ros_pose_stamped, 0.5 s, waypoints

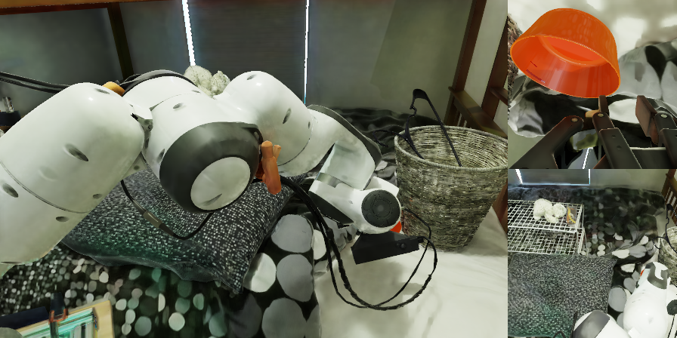R 781 208 42, 45 61 -65, -89 38 -25, 32. Camera 240 -366 617, 33 82 -47, 92 -40 -5
pose: {position: {x: 0.7814, y: 0.2084, z: 0.0422}, orientation: {x: -0.541, y: 0.730, z: 0.126, w: 0.398}}
gripper: {position: 0.0325}

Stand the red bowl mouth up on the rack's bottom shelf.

pose: {position: {x: 0.8040, y: 0.2255, z: 0.0057}, orientation: {x: -0.538, y: 0.733, z: 0.109, w: 0.402}}
gripper: {position: 0.0318}
